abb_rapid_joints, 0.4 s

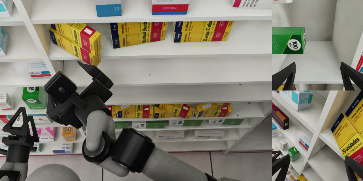R joints 11 7 -72 -127 -24 52 18, 326 207 159, 78 54 -32, 63 -72 29, 87. L joints 40 38 16 -92 112 20 -42, 340 369 -89, 100 -9 1, -1 1 100, 70. Camera 16 70 810, 40 -1 -92, -3 -100 0
T_ROB_R: MoveAbsJ [11.4,7.0,-72.3,-126.5,-24.5,52.5,18.2], vmax, fine, tool0;
T_ROB_R: g_MoveTo 87.4;
T_ROB_L: MoveAbsJ [40.0,38.1,16.0,-91.8,112.2,20.1,-42.1], vmax, fine, tool0;
T_ROB_L: g_MoveTo 69.7;

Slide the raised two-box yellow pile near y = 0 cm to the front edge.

T_ROB_R: MoveAbsJ [13.4,7.8,-68.5,-128.6,-28.9,51.1,12.7], vmax, fine, tool0;
T_ROB_R: g_MoveTo 88.4;
T_ROB_L: g_MoveTo 69.1;
